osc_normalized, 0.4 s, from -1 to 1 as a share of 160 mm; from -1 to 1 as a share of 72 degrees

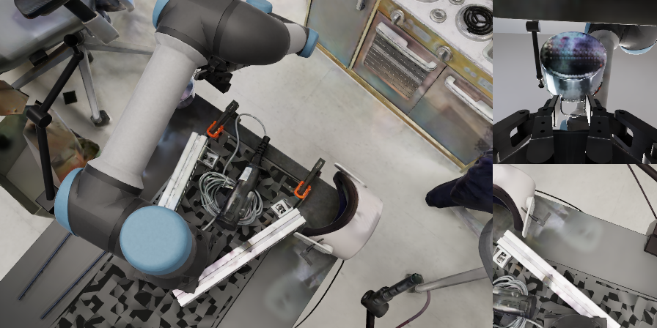R -86 432 93, -30 -70 65, 91 -41 -2, 32. Camera 188 -81 1073, -8 30 -95, 96 27 0

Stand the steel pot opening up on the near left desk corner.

[-0.016, 0.001, -0.014, -0.008, -0.003, 0.007, 1.00]
